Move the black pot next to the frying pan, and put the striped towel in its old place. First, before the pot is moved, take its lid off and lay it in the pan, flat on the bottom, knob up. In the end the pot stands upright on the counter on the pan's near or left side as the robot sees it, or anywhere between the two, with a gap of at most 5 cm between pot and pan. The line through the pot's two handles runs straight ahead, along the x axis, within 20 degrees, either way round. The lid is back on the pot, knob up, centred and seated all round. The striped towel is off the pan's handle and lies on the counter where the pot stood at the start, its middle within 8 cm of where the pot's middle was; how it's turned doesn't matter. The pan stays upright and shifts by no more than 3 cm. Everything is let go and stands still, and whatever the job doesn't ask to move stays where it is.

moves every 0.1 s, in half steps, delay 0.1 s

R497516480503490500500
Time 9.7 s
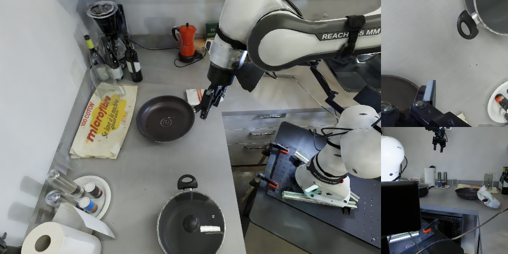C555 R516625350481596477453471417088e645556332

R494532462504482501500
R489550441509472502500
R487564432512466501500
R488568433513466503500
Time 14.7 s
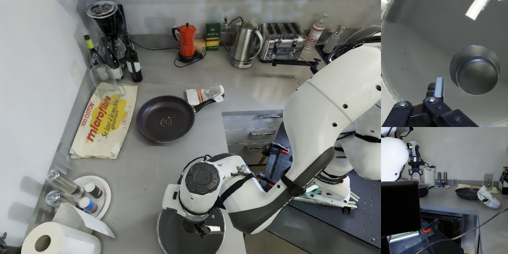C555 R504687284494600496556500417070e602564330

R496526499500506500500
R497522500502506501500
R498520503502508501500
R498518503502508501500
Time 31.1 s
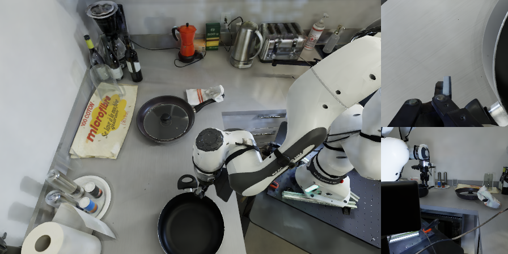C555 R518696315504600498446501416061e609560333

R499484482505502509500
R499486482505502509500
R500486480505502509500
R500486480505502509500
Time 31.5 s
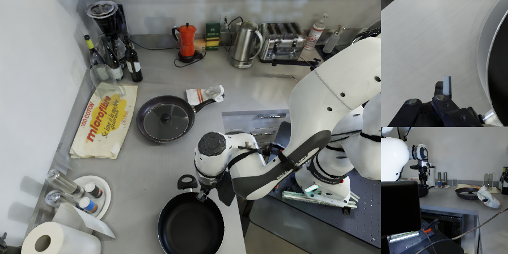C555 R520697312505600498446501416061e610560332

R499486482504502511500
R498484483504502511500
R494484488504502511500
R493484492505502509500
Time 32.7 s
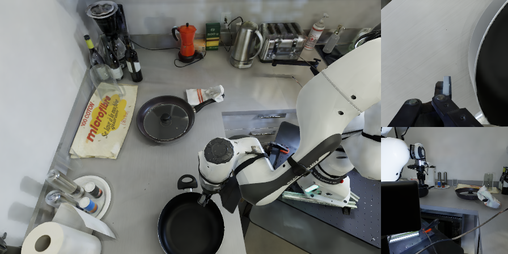C555 R520695309501600500445501417061e612559332

hold
hold
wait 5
R499526502
R500544500
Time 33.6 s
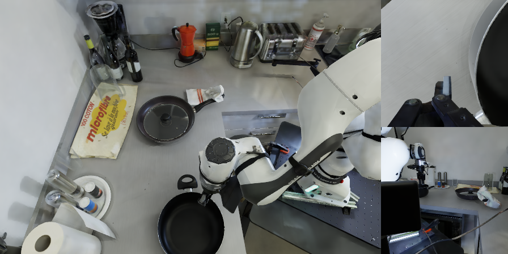C555 R520694309500600500444500417061e612559332

R500548500
R500554500498500499476
R497550500498500499476
R497546500498500499480
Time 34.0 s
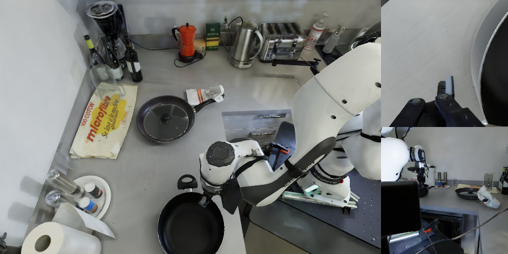C555 R521700309500600500445500417052e609560332

R497540500500500500490
R496536499
R496530502
R496526502
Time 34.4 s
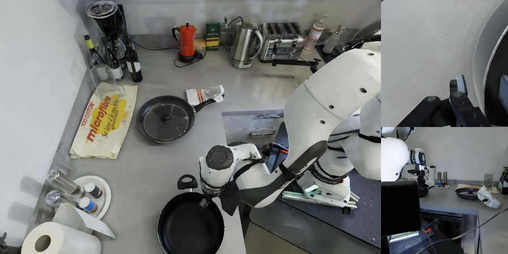C555 R521705309500600500445500417037e605562332

R496526502
R496526502
R496524502
R498518503
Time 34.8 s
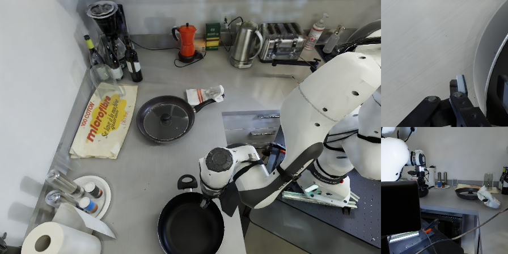C555 R521708309500600500445499417037e603563332

R498514503
R496508502
R496508502
R496506502
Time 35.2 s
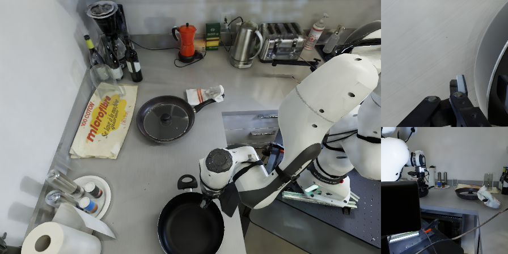C555 R521709309500600500445500417037e602563332

R496506502
R496506502
R497506500
R497504498
R495502496
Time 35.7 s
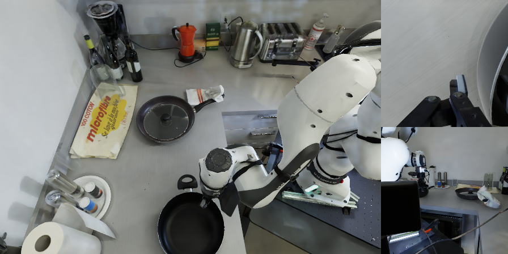C555 R521710310500600500445500417037e602564332

R495500496
R496498499
hold
hold
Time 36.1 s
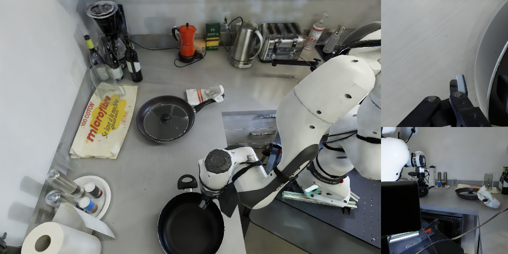C555 R520710309500600500445500417037e601564331

hold
hold
hold
R503500500501500498463
R503500500501500498463
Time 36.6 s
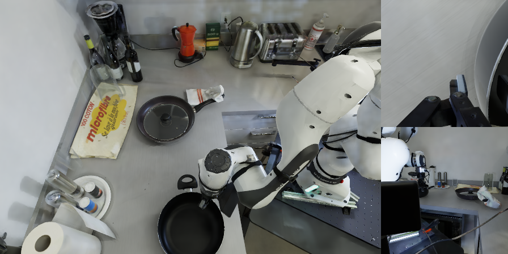C555 R520710309499600500444500417034e601564331

R503500500500500497467
R503500500500500497478
R502498501500500497488
hold
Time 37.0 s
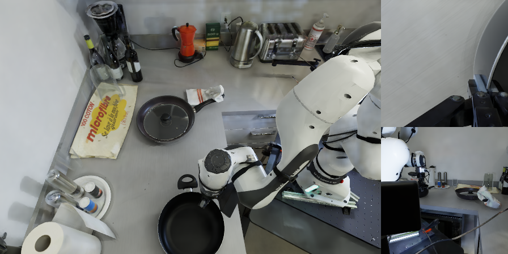C555 R520710309500600500445500417004e601564331

hold
hold
hold
hold
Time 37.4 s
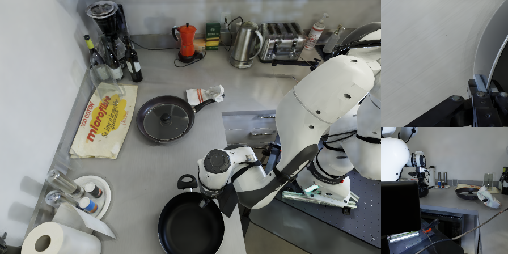C555 R520710309500600500445500417004e601564331

hold
hold
hold
hold
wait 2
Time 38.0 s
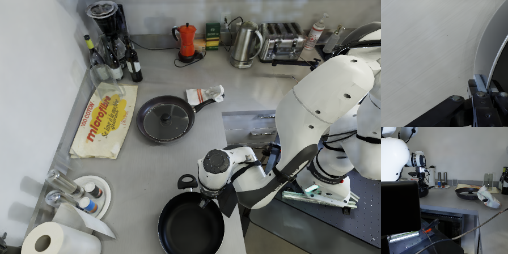C555 R520710309501600500444501417004e601564331

R502470501
R502440501
R495426526500490503496
R485418549499480504496
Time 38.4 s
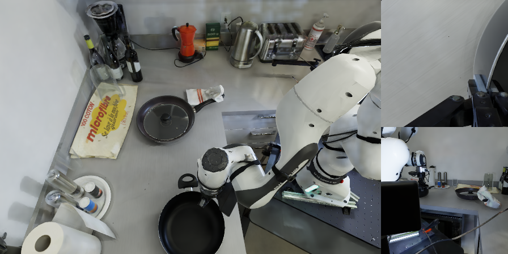C555 R520708310503600500444501417004e602563332

R479420567501476506496
R471436581500472507496
R464450586498468509496
R460462588498466509496
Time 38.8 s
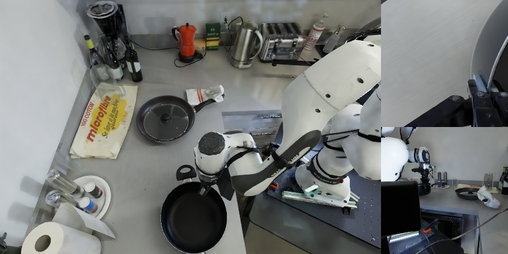C555 R520702320504600500455502411004e606561334

R464468566498474509496
R463470565498474509496
R459472567498470509496
R454474576498466509496
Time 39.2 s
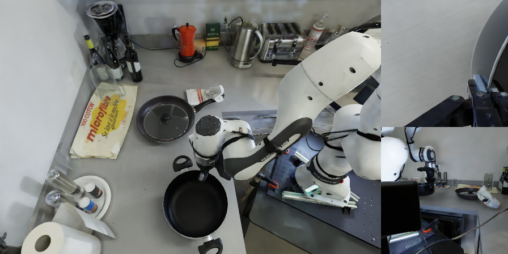C555 R517700333504600500468501405004e607561337

R457476563500474507496
R453480567500474507496
R451482571500470507496
R446484580498466506496
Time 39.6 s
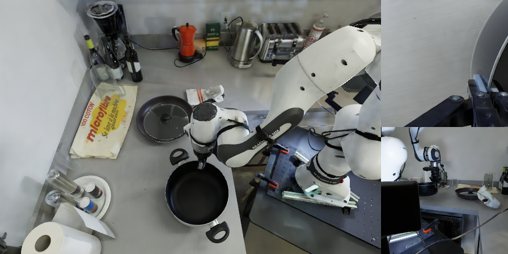C555 R514699344503600500482501402004e606562340

R454484560498474506496
R453484565499472504496
R450484568501470506496
R447484575501466506496
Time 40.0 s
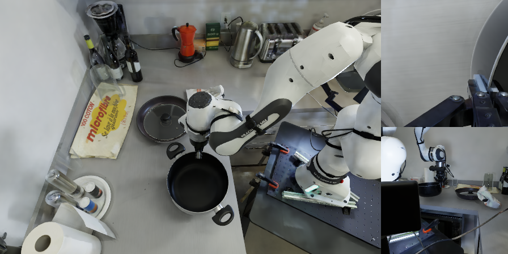C555 R511699355503600500497500400004e603563343

R444484586501462506496
R444486593499460504496
R446486587499462504496
R445496584499462504496
